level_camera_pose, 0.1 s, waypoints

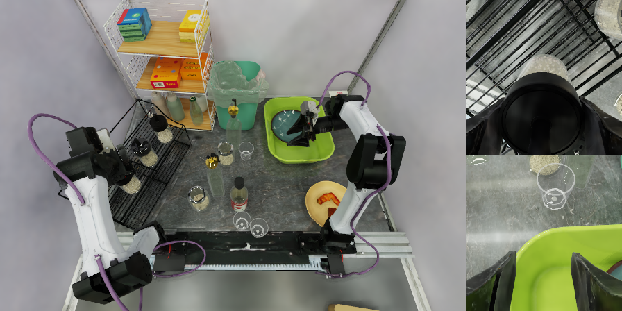R 201 678 472, -94 34 2, 2 0 100, 46. L -373 627 292, -25 85 46, 89 1 46, 61. Camera 859, -2 86 50, 100 2 0
R550670368406534502502500600046 L407657323475585546589501546061

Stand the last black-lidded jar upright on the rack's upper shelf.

R550670368406535502502500600046 L407657324477585547590500544021
